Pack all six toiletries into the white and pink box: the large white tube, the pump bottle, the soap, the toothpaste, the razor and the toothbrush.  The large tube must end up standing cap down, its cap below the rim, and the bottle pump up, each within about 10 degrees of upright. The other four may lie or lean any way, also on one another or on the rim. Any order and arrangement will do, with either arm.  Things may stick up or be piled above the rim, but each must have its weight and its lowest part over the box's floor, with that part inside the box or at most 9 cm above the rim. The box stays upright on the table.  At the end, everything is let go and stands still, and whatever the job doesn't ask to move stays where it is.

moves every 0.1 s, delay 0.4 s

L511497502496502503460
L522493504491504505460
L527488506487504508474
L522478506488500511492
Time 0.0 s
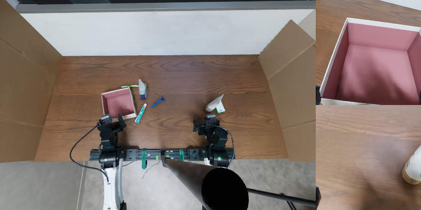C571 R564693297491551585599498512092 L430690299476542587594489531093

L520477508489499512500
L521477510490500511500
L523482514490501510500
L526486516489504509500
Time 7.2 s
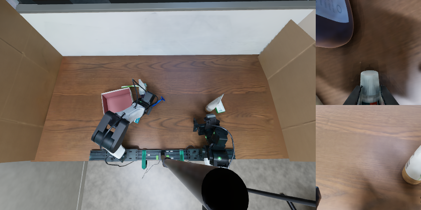C571 R564693297491551585599498512092 L472722321487594532586526457018

L481440510509475494490
L475446512508472494490
L471451513509471495490
L470453512509471495490
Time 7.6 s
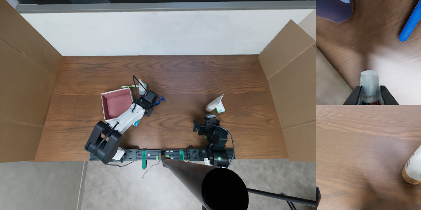C571 R564693297491551585599498512092 L473705316486595529588525460018

L468457512510471497490
L467460513510471497490
L465466513510471499490
L463469513510471500490
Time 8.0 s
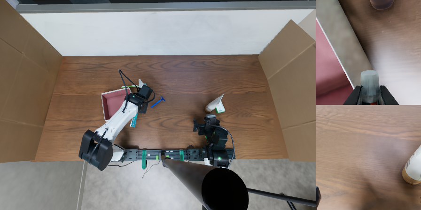C571 R564693297491551585599498512092 L463694315480595524596524485018

L461475514510471501490
L459481516510471502490
L459490516508471503490
L459498516507472504490
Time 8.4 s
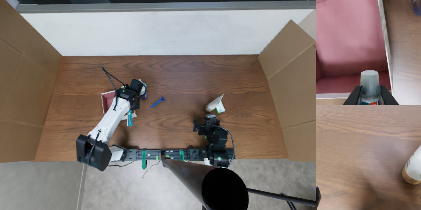C571 R564693297491551585599498512092 L451687316474595519596524514018

L461504516506472505490
L461507517507473506490
L463509520508473506490
L463510519509474507490
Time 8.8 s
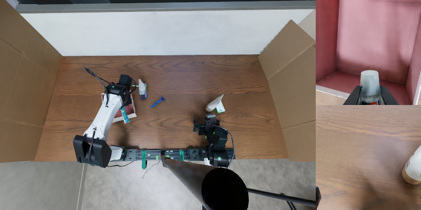C571 R564693297491551585599498512092 L439686318468594513587524542017

L464513519509475507490
L465515518509476508490
L471521514507480507490
L477525511506484507490
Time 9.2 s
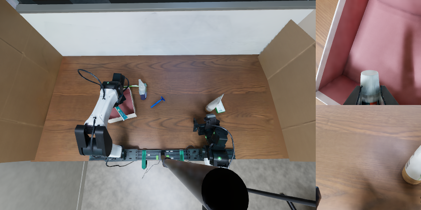C571 R564693297491551585599498512092 L427693320461592504572528563017

L485527505504490505490
L488529502503492505490
L492525497501495504490
L493513500501496504490
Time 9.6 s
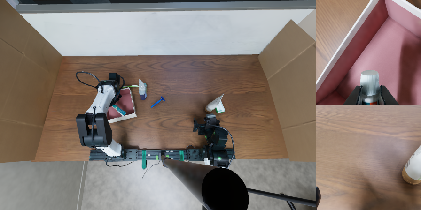C571 R564693297491551585599498512092 L420701325457590501558527577017

L493509500501497503490
L493508502502498503490
L493509501502498503490
L494509500501498503490
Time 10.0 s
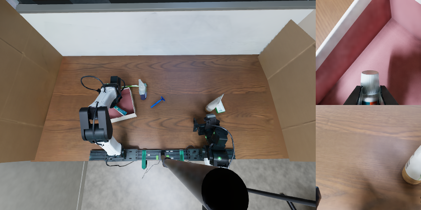C571 R564693297491551585599498512092 L418711324456590499553527580017

L494508501501498503490
L494507501501498503490
L494507501501498503490
L494506501501498503490
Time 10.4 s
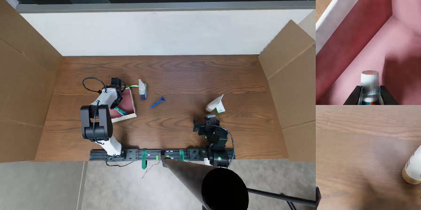C571 R564693297491551585599498512092 L418715325456590500553526581017

L494503501501498503490
L494500502502498503490
L494499502502498503490
L494498502502498503490
